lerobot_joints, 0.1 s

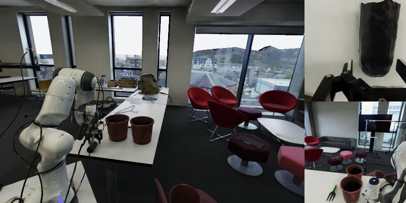R joints 35 28 20 -130 -22 154 17, 290 437 30, 0 -2 -100, -82 57 -1, 74. Camera 38 -740 735, 56 78 -28, 82 -57 3
{"j1.pos": 34.6, "j2.pos": 27.9, "j3.pos": 19.8, "j4.pos": -129.7, "j5.pos": -21.7, "j6.pos": 154.2, "j7.pos": 17.2, "grip.pos": 85}

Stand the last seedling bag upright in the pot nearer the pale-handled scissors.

{"j1.pos": 35.2, "j2.pos": 29.3, "j3.pos": 18.9, "j4.pos": -129.5, "j5.pos": -22.5, "j6.pos": 156.2, "j7.pos": 17.8, "grip.pos": 85}
